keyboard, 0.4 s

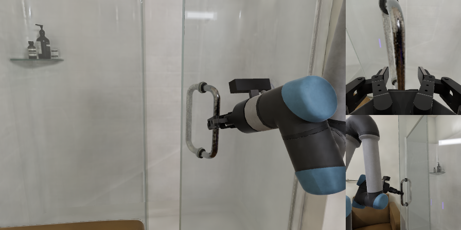R 136 173 620, -31 41 86, 94 0 34, 51. Camera 444, 1 23 97, 100 -2 0

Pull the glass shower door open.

> d12 r16 s35
